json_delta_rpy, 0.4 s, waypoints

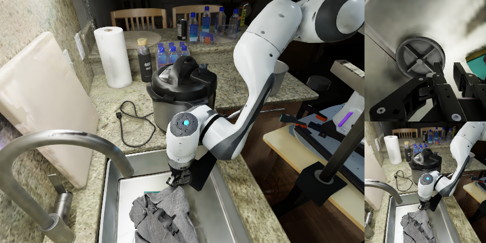R 677 -161 -94, -6 -20 -98, 83 54 -16, 18. Camera 852 241 555, -33 -69 -64, -90 43 -1

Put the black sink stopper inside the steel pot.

{"arm": {"position": {"x": 2.7, "y": -8.0, "z": -39.3}, "rotation": {"roll": -0.4, "pitch": -0.1, "yaw": 0.5}, "grip": 0.21}}
